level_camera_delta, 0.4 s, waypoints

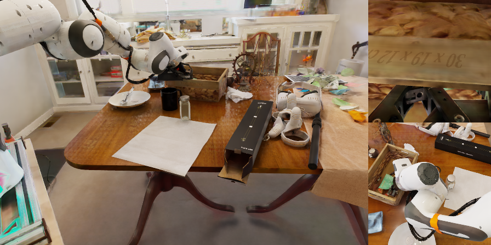R -8 392 1242, 34 79 51, -89 10 44, 52. Camera 470, -2 46 89, 100 4 0

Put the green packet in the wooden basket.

R499492504501500500460
